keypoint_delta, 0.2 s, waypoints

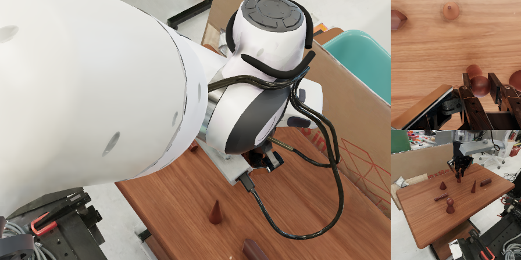R 85 699 378, 0 100 1, -57 0 82, 28. Camera 769, 0 85 53, 100 0 0

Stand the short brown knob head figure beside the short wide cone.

R460508504482499520514499475
